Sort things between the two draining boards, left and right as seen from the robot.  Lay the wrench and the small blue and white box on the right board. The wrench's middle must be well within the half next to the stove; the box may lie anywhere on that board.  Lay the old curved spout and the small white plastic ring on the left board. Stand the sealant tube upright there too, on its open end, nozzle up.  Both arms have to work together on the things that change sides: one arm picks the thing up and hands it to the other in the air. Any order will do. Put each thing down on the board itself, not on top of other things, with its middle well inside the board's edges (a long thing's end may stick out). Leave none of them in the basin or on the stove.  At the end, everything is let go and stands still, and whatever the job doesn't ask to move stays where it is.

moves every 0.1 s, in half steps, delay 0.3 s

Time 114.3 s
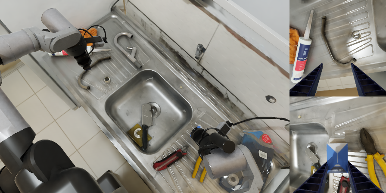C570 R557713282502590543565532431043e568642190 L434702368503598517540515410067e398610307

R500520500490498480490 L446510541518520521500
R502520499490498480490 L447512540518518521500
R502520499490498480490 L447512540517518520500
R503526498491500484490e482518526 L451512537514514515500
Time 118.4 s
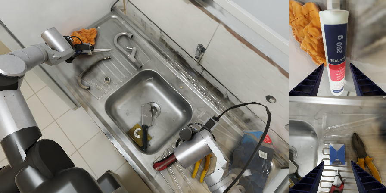C570 R558718281529591531572501430062e562642203 L404725400486586549501549413062e400630312

R498492501 L500506507
R498494501 L502500506
R498496501 L504498502
R500496503
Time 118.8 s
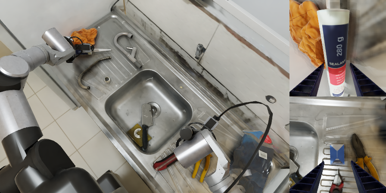C570 R558717281529591531572501430062e562641203 L403727401486586548501549413062e401632313

hold
L500498503
hold
hold
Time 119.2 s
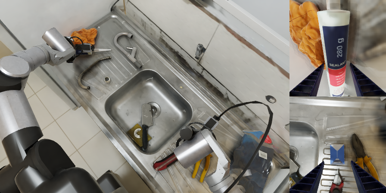C570 R558716282529591531572501430062e562641203 L404728401486586549502549413062e402632313

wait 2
L501500502500500500460
L501500502500500500460
L500500500500500500460
L500500500500500500460
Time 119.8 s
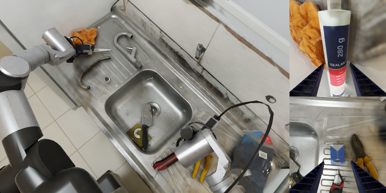C570 R558716282529591531572501430062e562640203 L404727402486586549502549413054e402632313

L500500500500500500460
L500500500500500500460
hold
hold
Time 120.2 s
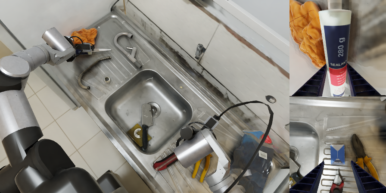C570 R558716282529591531572501430062e562640203 L404727402486586549502550413045e402632313

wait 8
L504482495
L507464490
L506450491506498491490
L507448490510494480490
L504460489510492473490
L504472492512490469490
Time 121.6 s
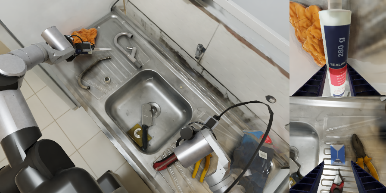C570 R558716282529591531572501430062e562640203 L405723400488586549503550413045e400628312

L498476491513488468490
L498476491510490467490
L500476493510490467490
L498474494513488468490
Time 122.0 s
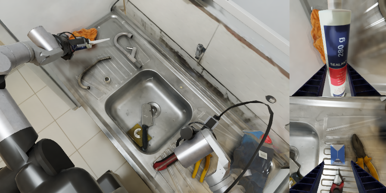C570 R558716282529591531572501430062e562640203 L407715399503583556521555419045e396616308

L500474493513488468490
L500476490513490468490
L501474492513490468490
L500474493512488466490
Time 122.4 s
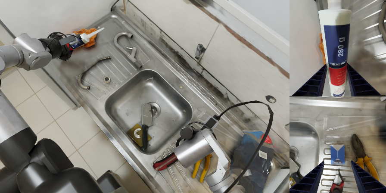C570 R558716282529591531572501430062e562640203 L408710397518574564542554427045e395610306

L502474493512488466490
L501474492513490468490
L501474492513490468490
L501476492512488466490
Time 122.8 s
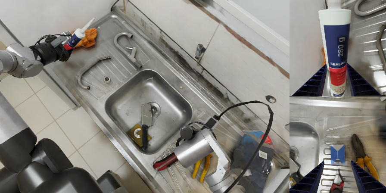C570 R558716282529591531572501430062e562640203 L410705396530561573561546436045e394607304

L506478491512488466490
L506478491512488466490
L506478488514488465490
L508480487514488465490
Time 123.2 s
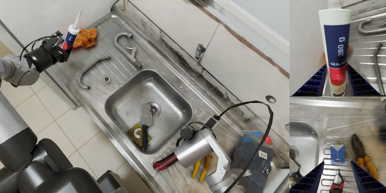C570 R558716282529591531572501430062e562640203 L411699394538545581576535445045e393609304

L511492484512488466490
L511500484512488466490
L506516488510490470490
L501522494509494478490
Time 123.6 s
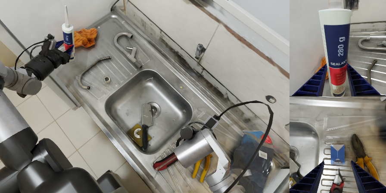C570 R558716282529591531572501430062e562640203 L413695392540527588587518455045e392614305

L498518501508494484490
L498506504507496490490
L498504504504498495490
L496504505
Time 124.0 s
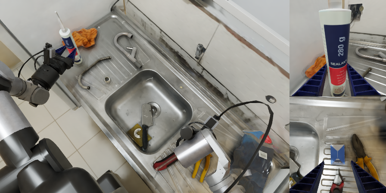C570 R558716282529591531572501430062e562640203 L415699389538514591592503461045e391624306

L498506504
L500506503
L500506503
L500506503
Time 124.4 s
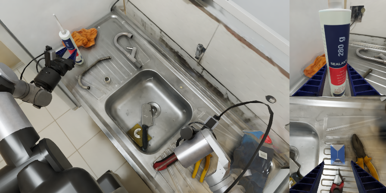C570 R558716282529591531572501430062e562640203 L415702389537511592593500462045e390628306

hold
hold
hold
hold
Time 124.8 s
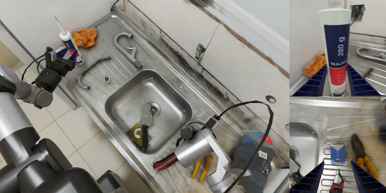C570 R558716282529591531572501430062e562640203 L415703390537510592593500462045e390630306

hold
L498500501500500500531
L500500500500500500531
L499500498500500500525
L499500498500500500507
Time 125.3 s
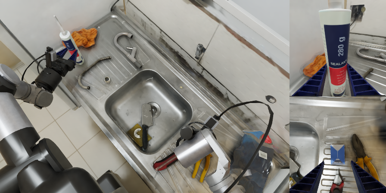C570 R558716282529591531572501430062e562640203 L414703390537510592593500462047e390630306

hold
hold
hold
L495500486
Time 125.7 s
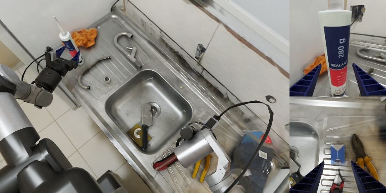C570 R558716282529591531572501430062e562640203 L414703390537510592593500462074e390630306

L490498473
L481492459
L480486450
L478476451
L482466456
L485458464
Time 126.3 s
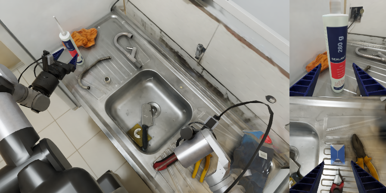C570 R558716282529591531572501430062e562640203 L412701383537509592593500462074e389628306

L488456467
L490454477
L492454486
L497474492
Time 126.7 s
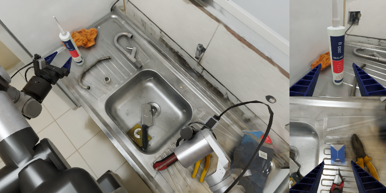C570 R558716282529591531572501430062e562640203 L409693375537509592593500462074e389620305

L498496497
hold
hold
hold
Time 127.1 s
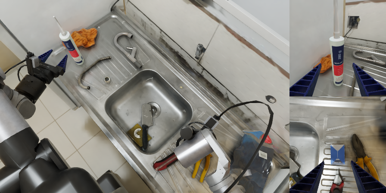C570 R558716282529591531572501430062e562640203 L407686373537510592593500462074e391612304

hold
hold
hold
hold
